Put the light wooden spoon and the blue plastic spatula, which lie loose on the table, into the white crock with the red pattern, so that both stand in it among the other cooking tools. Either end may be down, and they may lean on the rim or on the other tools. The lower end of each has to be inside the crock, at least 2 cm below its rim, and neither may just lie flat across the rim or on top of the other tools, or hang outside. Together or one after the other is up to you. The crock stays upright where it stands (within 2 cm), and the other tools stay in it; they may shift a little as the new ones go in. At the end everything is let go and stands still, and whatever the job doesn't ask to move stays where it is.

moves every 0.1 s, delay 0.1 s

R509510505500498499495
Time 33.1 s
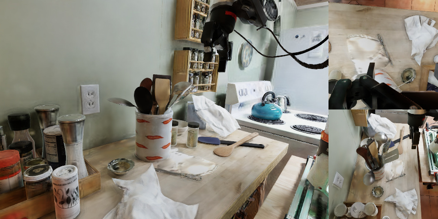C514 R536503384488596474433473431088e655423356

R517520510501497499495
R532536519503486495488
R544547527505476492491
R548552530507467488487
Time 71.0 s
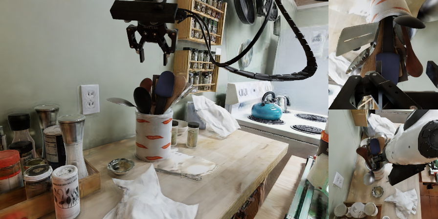C514 R492500395505587550403492523070e607424374

R508494500499500496500
R508499502499500496500
R508499502499500496500
R508498502500500496500
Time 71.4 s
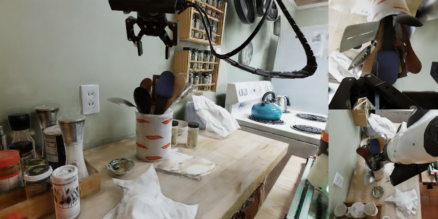C514 R492496394506587550403493524080e607424373

R506497501
R504497500
R502498499
hold
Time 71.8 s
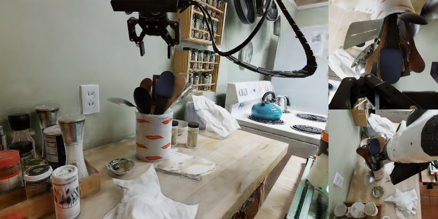C514 R494496394509586550403496524080e607424373

hold
hold
hold
hold
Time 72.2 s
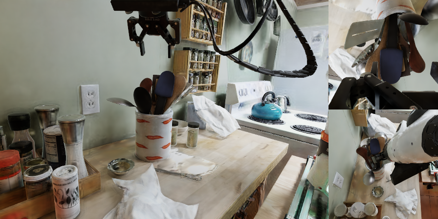C514 R494496394509586550403496524080e607424373

hold
hold
hold
hold
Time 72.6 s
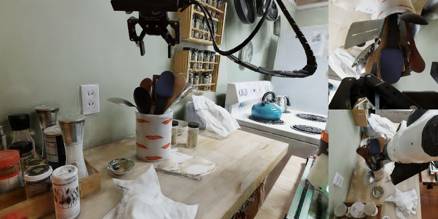C514 R494496394509586550403496524080e607424373

hold
hold
hold
hold
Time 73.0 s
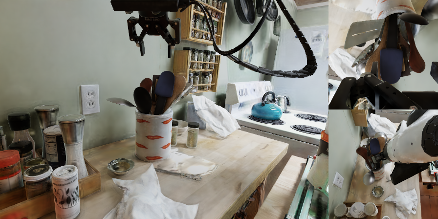C514 R494496394509586550403496524080e607424373

hold
hold
hold
hold
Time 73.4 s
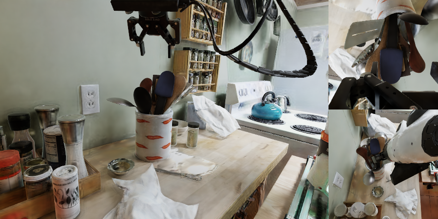C514 R494496394509586550403496524080e607424373

done
